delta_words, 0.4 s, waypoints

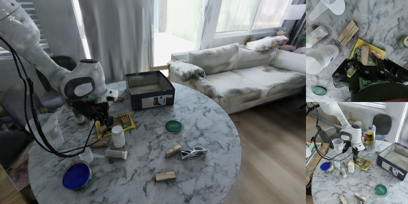R -245 535 564, 0 100 -1, -76 1 65, 57. Camera 561, 0 56 83, 100 0 0

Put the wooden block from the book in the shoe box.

R away 2 tipaway 1 ccw 1 close 45
